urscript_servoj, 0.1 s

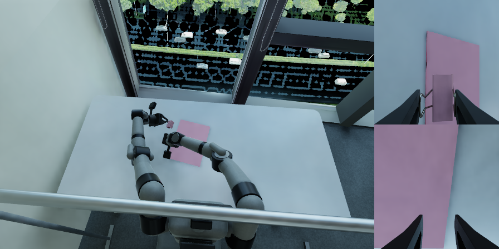R joints -57 -17 -84 -46 -49 -8 -61, 489 155 48, 33 -7 -94, 20 98 -1, 30. L joints -46 14 1 -37 19 59 -53, 603 220 111, 38 -67 -64, -13 -72 68, 32. Camera -108 45 1259, 52 2 -85, 8 -100 2
servoj([-0.9919, -0.2971, -1.4574, -0.7980, -0.8612, -0.1360, -1.0586]) # right
rq_move(170) # right
servoj([-0.8005, 0.2489, 0.0110, -0.6453, 0.3236, 1.0376, -0.9275]) # left
rq_move(163) # left

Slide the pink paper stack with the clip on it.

servoj([-0.9511, -0.3314, -1.4516, -0.7361, -0.8990, -0.1486, -1.0225]) # right
rq_move(172) # right
rq_move(177) # left
